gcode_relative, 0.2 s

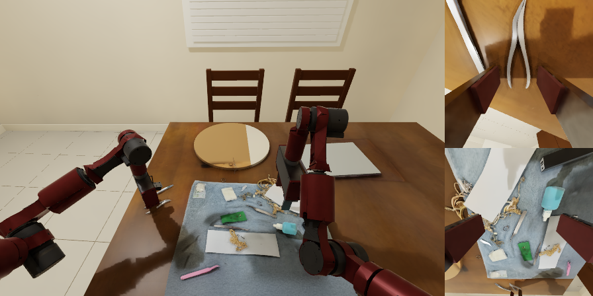R 546 -197 112, 1 1 -100, -100 3 -1, 92. L 581 265 27, -1 0 -100, -85 -53 1, 46. Base. Camera 91 0 662, 79 0 -61, -1 -100 -1

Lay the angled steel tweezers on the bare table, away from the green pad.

T1 G91 G1 X0.0 Y0.0 Z0.0 A0.0 B0.0 C0.0 S91.7
T2 G91 G1 X-0.2 Y0.0 Z6.5 A0.0 B0.0 C0.0 S19.8
